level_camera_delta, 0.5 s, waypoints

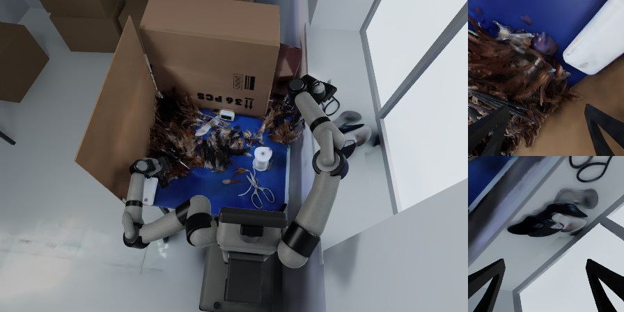R 357 872 683, 38 92 9, 67 -35 65, 89. L -373 1270 588, -16 94 31, -88 1 -47, 83. Camera 1392, 1 89 46, 100 -1 0

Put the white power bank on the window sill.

R500500500500500500500 L440566413511554527501
